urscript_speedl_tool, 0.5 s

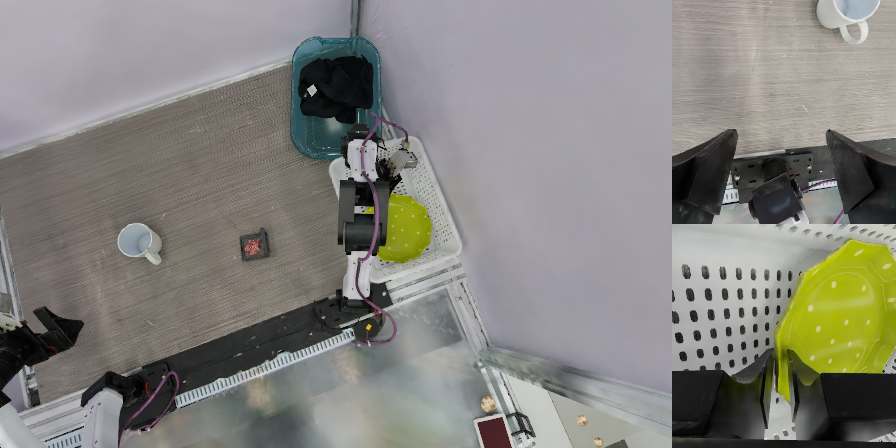R 132 1084 297, 61 76 -22, 30 -49 -82, 13. L -603 886 -46, -6 80 60, 93 -18 32, 87. Camera 1107, 0 98 20, 100 0 0

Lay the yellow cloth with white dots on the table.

speedl(in_tool([0.017, 0.009, -0.028, 0.00, -0.01, -0.01]), a=5) # right
rq_move(255) # right
speedl(in_tool([0.000, 0.000, 0.000, 0.00, 0.00, 0.00]), a=5) # left
rq_move(0) # left
